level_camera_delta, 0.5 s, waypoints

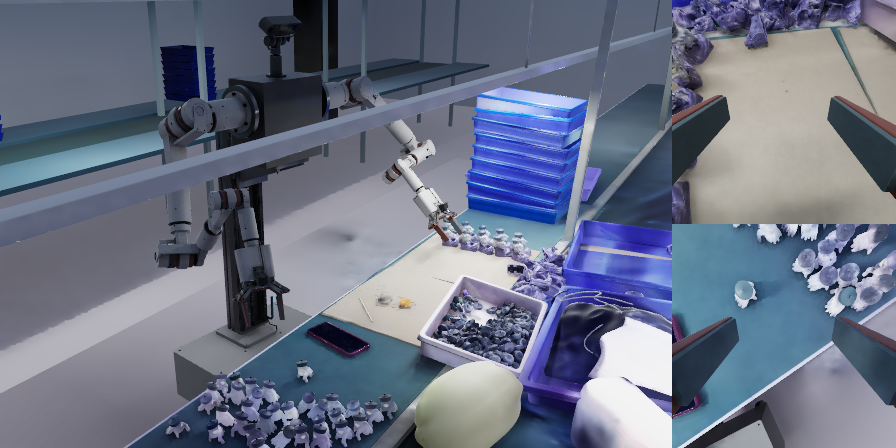R -171 770 1401, 19 88 -44, -92 0 -39, 77. L 405 798 2055, 55 67 -49, -67 1 -74, 78. Base. Camera 892, 0 34 94, 100 0 0

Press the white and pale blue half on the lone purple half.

R500500500 L500500500 B518516493
